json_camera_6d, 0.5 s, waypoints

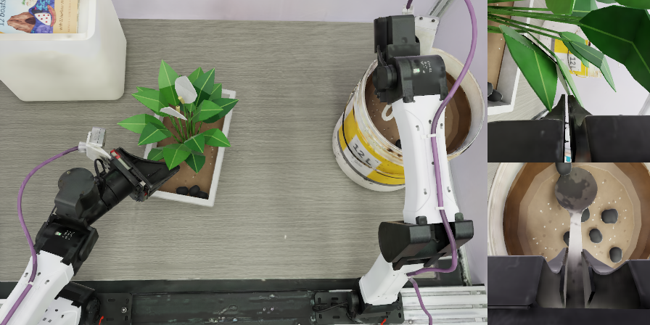R 314 -137 877, 46 -18 87, 86 34 -39, 15. L -144 8 864, 67 -58 47, 26 -41 -88, 0. Camera 1054, 4 -31 -95
{"right": {"position": [0.314, -0.137, 0.877], "rotation": [0.225, -0.924, -0.308, 0.859, 0.337, -0.385], "gripper": 0.015}, "left": {"position": [-0.144, 0.008, 0.864], "rotation": [-0.698, -0.706, 0.120, 0.261, -0.407, -0.875], "gripper": 0.000}}

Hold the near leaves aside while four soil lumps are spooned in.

{"right": {"position": [0.311, -0.153, 0.878], "rotation": [0.237, -0.916, -0.324, 0.856, 0.355, -0.377], "gripper": 0.000}, "left": {"position": [-0.144, 0.008, 0.864], "rotation": [-0.698, -0.706, 0.119, 0.261, -0.405, -0.876], "gripper": 0.000}}
